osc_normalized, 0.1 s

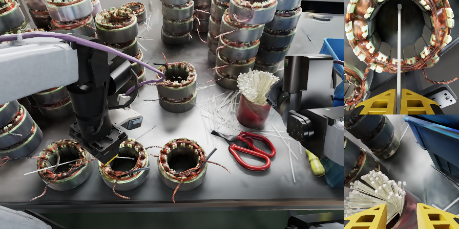R 317 -265 152, 82 -31 -49, -54 -69 -48, 25. L 181 150 107, -10 5 -99, -62 -79 2, 2. Camera -93 -2 539, 67 1 -74, -1 -100 -2

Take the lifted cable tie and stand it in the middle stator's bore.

[0.000, 0.000, 0.000, 0.000, 0.000, 0.000, 0.44, 0.000, 0.000, 0.000, 0.000, 0.000, 0.000, 1.00]
